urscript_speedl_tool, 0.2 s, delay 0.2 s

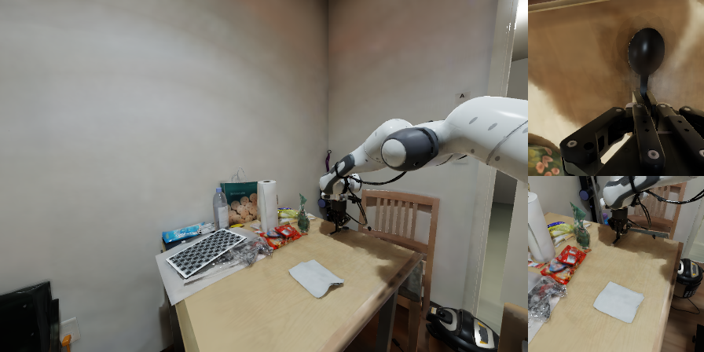R 378 436 899, -1 100 1, 45 2 -89, 8. Camera 465, -1 14 99, 100 5 0

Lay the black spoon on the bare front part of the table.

speedl(in_tool([-0.229, 0.119, -0.087, -0.02, 0.00, -0.02]), a=5)
rq_move(255)
